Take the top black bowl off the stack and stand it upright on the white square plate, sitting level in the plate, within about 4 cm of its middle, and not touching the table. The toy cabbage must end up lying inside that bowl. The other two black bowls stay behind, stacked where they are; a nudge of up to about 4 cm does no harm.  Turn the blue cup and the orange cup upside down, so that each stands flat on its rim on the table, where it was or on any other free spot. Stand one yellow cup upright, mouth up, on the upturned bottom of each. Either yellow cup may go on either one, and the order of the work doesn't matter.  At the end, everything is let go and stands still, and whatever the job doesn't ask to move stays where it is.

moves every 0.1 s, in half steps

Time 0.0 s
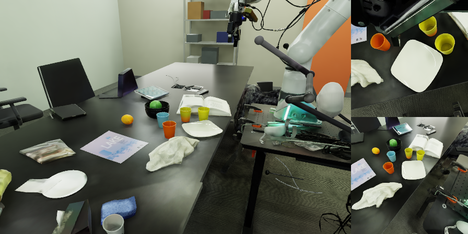C523 R579535586488594469445468423085e673458524

R478520496504504500460
R454538494512508501460
R446544491512510501460
R435554486513512500460
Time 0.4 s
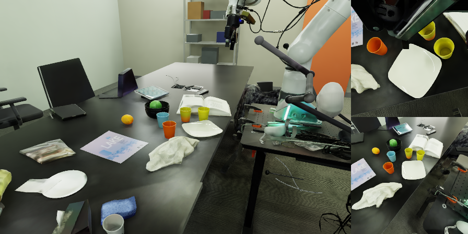C523 R574540586487596474443471423061e672458524

R430558486514514502463
R424560487517516503472
R438548489513514503481
R438548489513516503490
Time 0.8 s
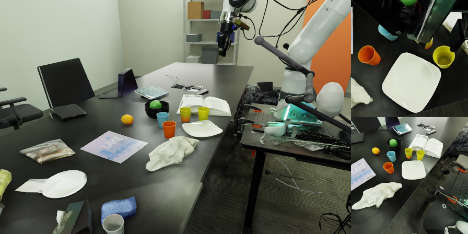C523 R565548584486597483439477424029e668456525

R435550490513516503500
R427556488513518504500
R438548489511514504500
R436552490512514501500
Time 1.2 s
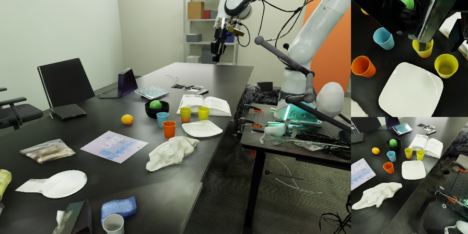C523 R555556582484598491435482426029e662455526

R433554491513516503500
R426558490515516504500
R440550492512514501500
R440552492513512500500
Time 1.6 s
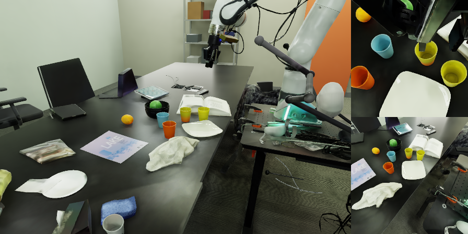C523 R546563580482598497430485430029e654454528

R437554496516514501500
R429558498519514502500
R443550498515512499500
R440552497515512499500
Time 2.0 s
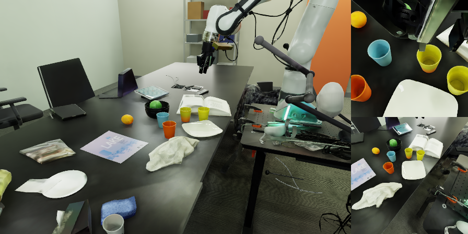C523 R537571578482598506427490433029e645454531

R433552500516514501500
R422556501519516502500
R433546505514512502500
R430550504513512500500
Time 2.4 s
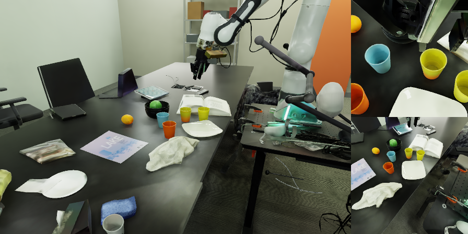C523 R529579576482597515423495437029e635455534

R425552507514514502500
R418556506517516503500
R428548505513514503500
R425552502513514503500
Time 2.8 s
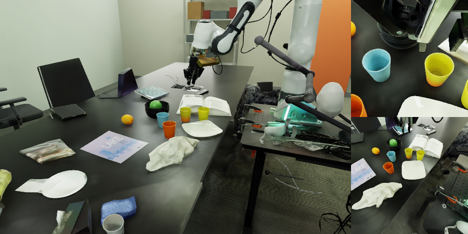C523 R521585576483596523419500441029e625457538

R420554500513514503500
R411558496515514504500
R425550498513512503500
R427554501514512502500
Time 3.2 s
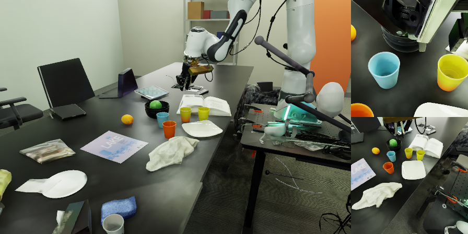C523 R510594573483594530416502446029e612462542

R425556507518514500500
R420558507521516501500
R429548507518514500500
R427550506518514500500
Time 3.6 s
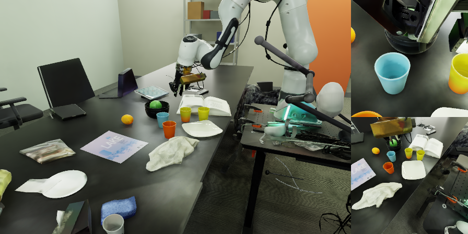C523 R501602572484592537413505452029e601469542

R423552507520514499500
R416556507522514500500
R428548507519512502500
R425552507519512502500
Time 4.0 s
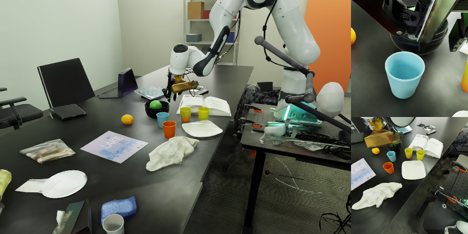C523 R492609570487589544410508457029e591477540

R423554507521514501500
R417558508523514502500
R428548507519512502500
R429548507519510502500
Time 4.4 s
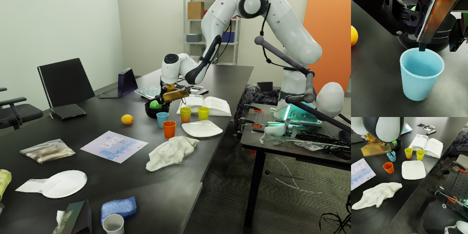C523 R483617569490585551408511463029e582487537

R437544512517510503500
R442538514517510503500
R448534513516508501500
R454528512514508502500
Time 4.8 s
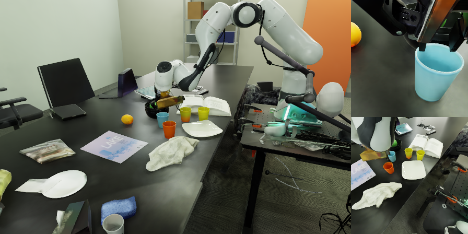C523 R477623569491582556406512467029e576495534

R462518510512506501500
R471516513510506502500
R479514515507504501500
R482514518507504501500
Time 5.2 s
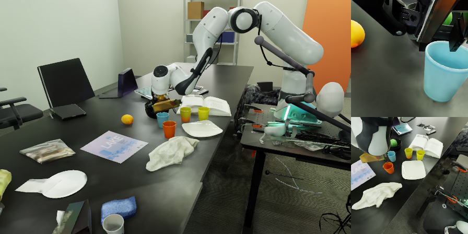C523 R473626569491581558406512469029e573501533

R485514519506504499500
R486516516506504499500
R487514513506504499500
R489510510506504499500
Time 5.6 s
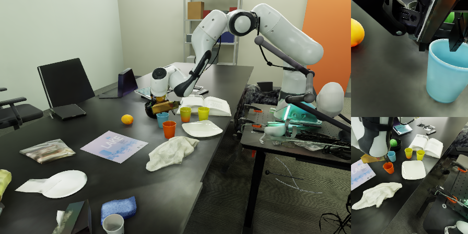C523 R472628571492580559406513470029e572503534

R491504509504504500500
R495500507
R496498506
R497498508
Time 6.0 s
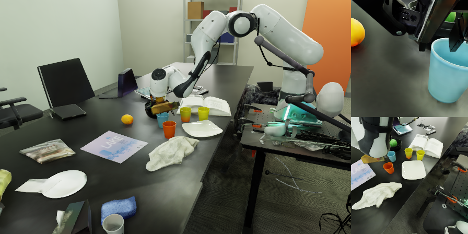C523 R471629571492580559405513470029e571504533

R499498507
R498500505
hold
hold
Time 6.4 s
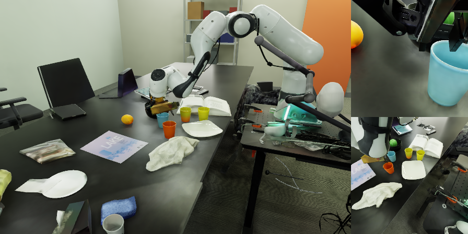C523 R471628572493579561405513471029e571505533

hold
hold
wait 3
R499512512
R496522522
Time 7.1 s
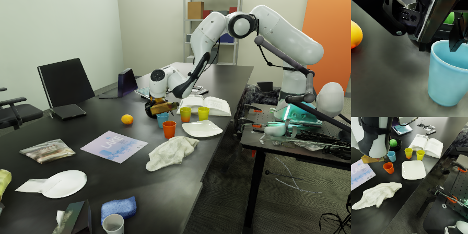C523 R471629573493579561405513472029e571506533

R494528528
R493532526
R491532522
R488528517
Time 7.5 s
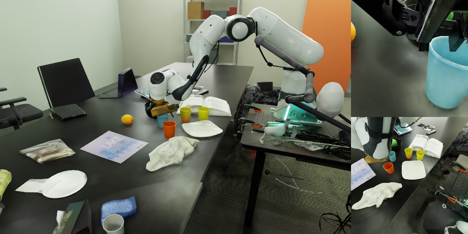C523 R471632576494578562405514473029e570509534

R488526515
R488520511496496502500
R488520508496494502500
R488520508495494503500
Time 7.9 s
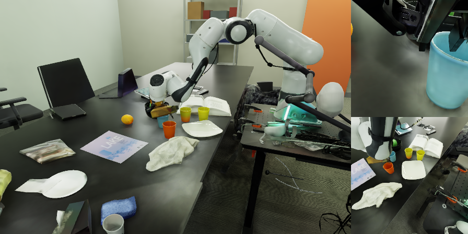C523 R471635578495578563405515474029e569511534

R489520510495494503500
R488516508495494503500
R489512505496496502500
R490508503496494500500
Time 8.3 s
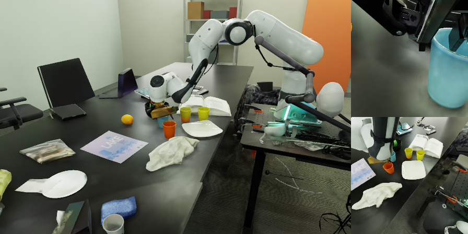C523 R471636579494578562405514474029e569512535

R489506501496494500500
R492506502496494500500
R492506502496494500500
R494506501496494500500
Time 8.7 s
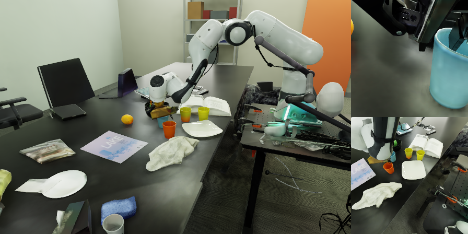C523 R470637579494578562405514473029e569513535

R496504500
hold
hold
hold
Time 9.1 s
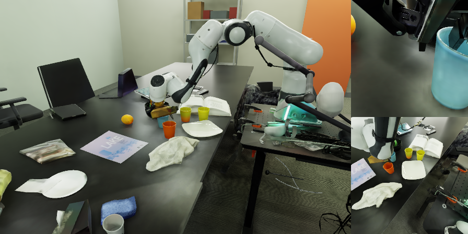C523 R470637580493579561405514471029e569513536

hold
hold
hold
hold
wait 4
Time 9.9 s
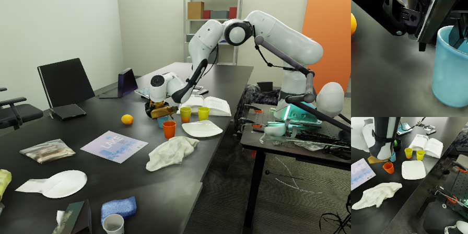C523 R470637579493579560405513471029e569513536

R501498502500500500472
R501498502500500500472
R501498502500500500474
R500498500500500500483
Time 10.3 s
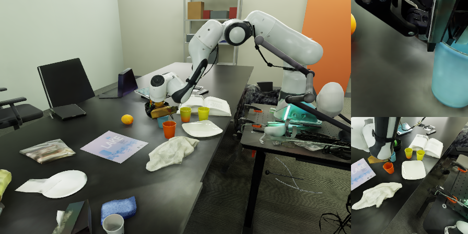C523 R470637579493579560405513471009e569513536

R500498500500500500491
R500498500500500500494
R500498500500500500494
R500498500500500500494
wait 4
R506472499501498497494
R510446497502494495494
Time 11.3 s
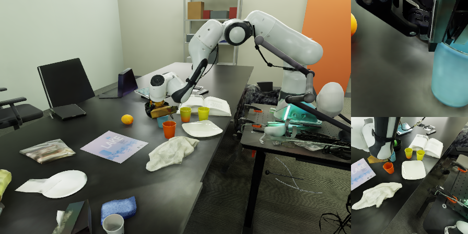C523 R469637579492579560405513471006e569513536

R527444491500482482494
R551452485499472471494
R571470480500466464494
R581486479500464460494
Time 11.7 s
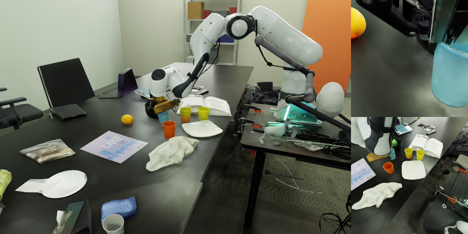C523 R471630578492580559413524456006e571506537

R586496479499462458494
R586498479499462458494
R584498480501460457494
R582496481501460457494
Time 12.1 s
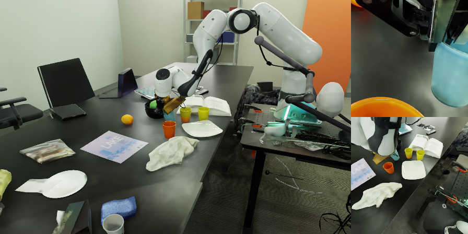C523 R480632574496582557431539439006e573501537

R580494482502460459494
R580492482502460459494
R580492484502462459494
R580492484502462459494
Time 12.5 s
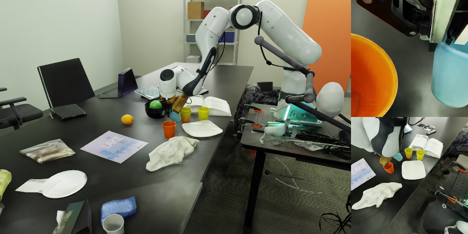C523 R489632571500582557454550427006e575497538

R580492484500462460494
R579490487500460460494
R579490487502460459494
R580490489502460459494
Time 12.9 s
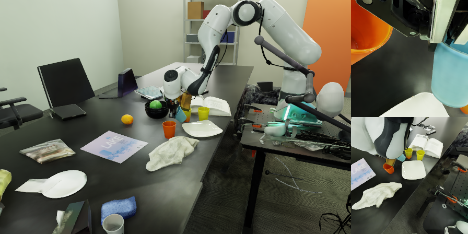C523 R497633568504582557482556419006e577494538

R579490487502462459494
R579490487502462459494
R577488488502460459494
R575488489502460459494
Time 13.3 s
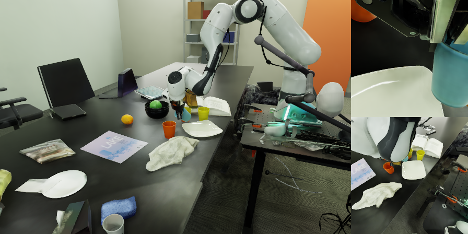C523 R506633565508581558512557418006e579491538

R575488489502460459494
R575490489501462462494
R575490489501462462494
R576490491503462461494
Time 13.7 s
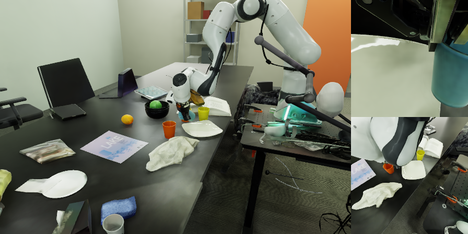C523 R514634561511580559540551424006e580489537

R574490492503460461494
R573492490503460461494
R572492491503460461494
R572494491503462461494
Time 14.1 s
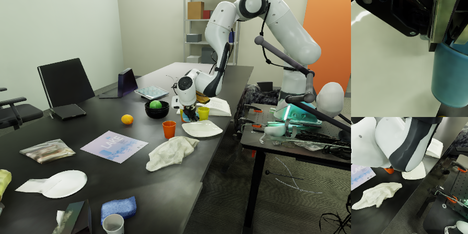C523 R523635559514578561565540435006e581487536

R570494492503462461494
R570496492503460461494
R570498492503460461494
R570498492503460462494
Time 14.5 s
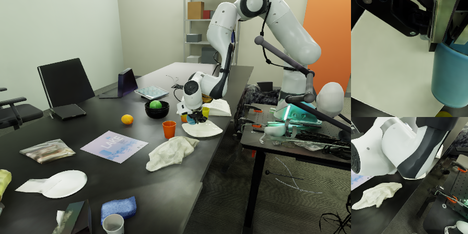C523 R531637556516575564584524451006e581487536

R567502491503460462494
R565504492504462464494
R549500495504472473494
R540508500503480480494
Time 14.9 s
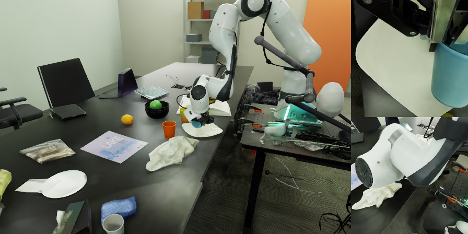C523 R539639553516573566594509467006e581487534

R530514503504484485494
R527518504504488487494
R524522503505490488494
R520520503504492491494
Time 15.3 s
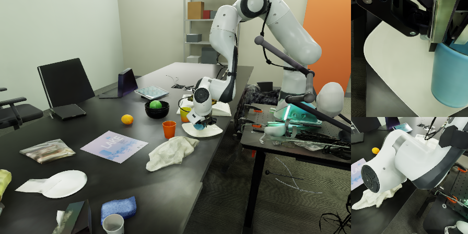C523 R542641553515573567596503474006e581488534

R516520505504496494494
R510518506
R506520508
R505522509
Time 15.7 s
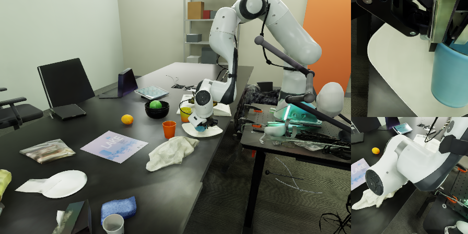C523 R543643552516572567597501476006e580489534

R502520508
R500516509
R498512510
R498508510505502502494
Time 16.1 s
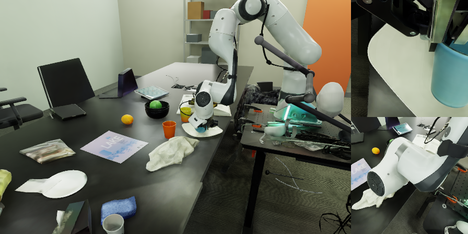C523 R544645552516572567597500477006e579490534

R498508510505502502494
R499506507
R499506503
hold
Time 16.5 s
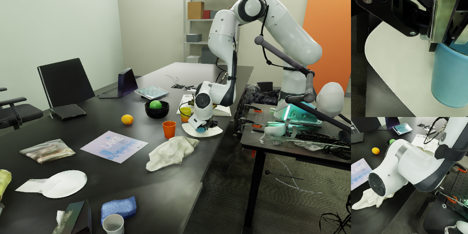C523 R543646553516571569597500477006e578491533

hold
hold
R501496502
R501496502
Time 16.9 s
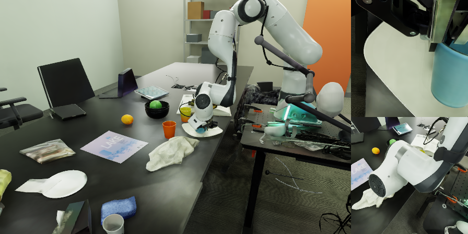C523 R543646553516571569597501476006e578492532

R501496502
R503496501
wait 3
R502498499500500500540
R502498499500500500540
R501496497500500500540
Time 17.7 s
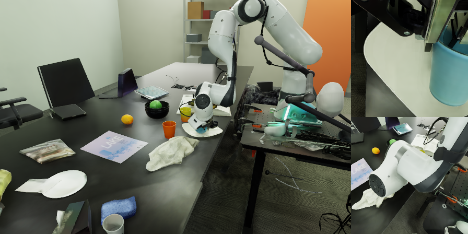C523 R543646554516570569597501476016e578492532

R501496497498500501540
R497476481495502503540
R494456465490502503540
R492442471477502507540
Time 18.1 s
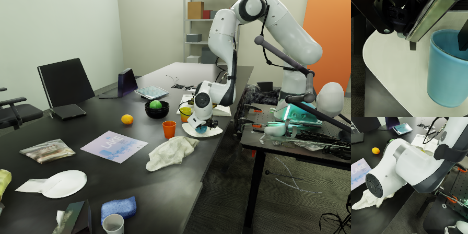C523 R542644551515572568597503476054e579490533

R495434482462504510536
R504440507452504511528
R510446529445504510519
R514454538443502511511
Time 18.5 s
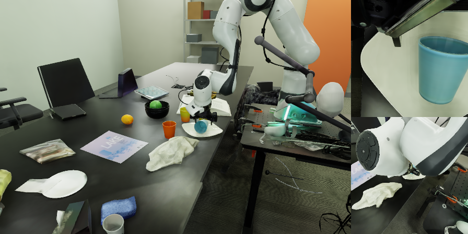C523 R539637552511585552596505473084e588480539

R516462537444502513500
R515468530444500513500
R512472528445500515500
R508476525446500516500
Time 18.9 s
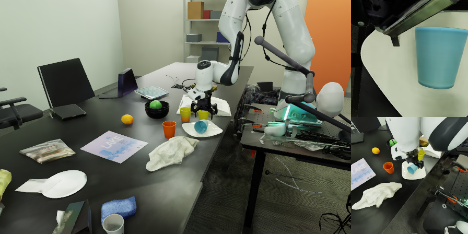C523 R540633559506596528595503469085e597474551

R505478527446500516500
R504484530446498518500
R502488530447498520500
R500494531448498522500
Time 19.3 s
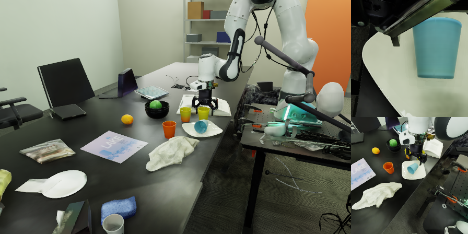C523 R541631565500600502594501466085e607474564

R498502528446500523500
R492512524445500523500
R488518520445500523500
R482516509459500521500
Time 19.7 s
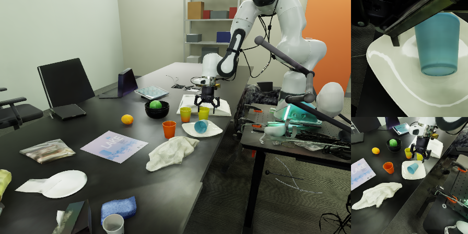C523 R544631570492597478593500464085e619479581

R476518505463500519500
R471518501466500517500
R472516503467500514500
R474512506473500514500
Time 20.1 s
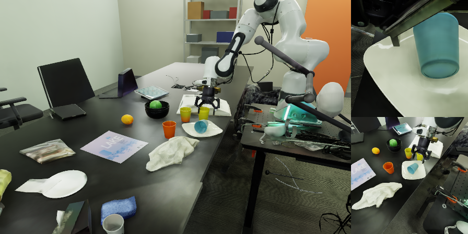C523 R544634570487592464593499463085e627488593

R478514509473500514500
R479514508473500514500
R480514510471500514500
R480510510476500514500
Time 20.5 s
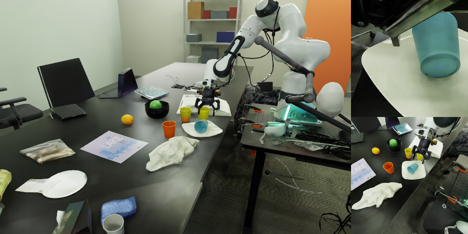C523 R544636571484588455593498463085e633495599

R479506508484500513500
R480502505489500510500
R481498503493498508500
R484494504496498506500
